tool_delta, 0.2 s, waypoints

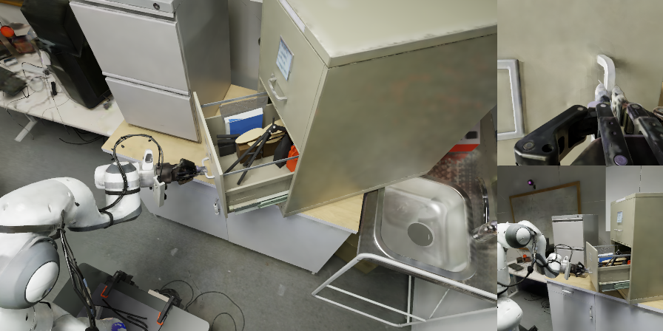R -140 896 568, 93 26 26, -25 97 -8, 12. Camera 1115, 1 83 56, 100 -2 0

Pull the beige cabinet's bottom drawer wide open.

R496515431500497500488
